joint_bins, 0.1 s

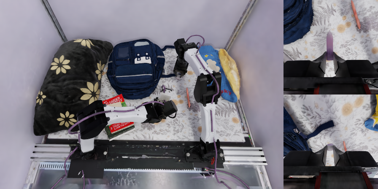R joints 13 134 125 -69 10 32, 470 -204 81, 25 -11 -96, -35 -94 2, 22. L joints -70 107 74 -24 -32 -42, 224 -81 80, 68 -24 -69, -32 -95 1, 23. Camera -186 4 946, 51 2 -86, 2 -100 -2

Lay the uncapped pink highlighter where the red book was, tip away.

128 132 127 132 127 123 0 125 136 136 118 118 112 0
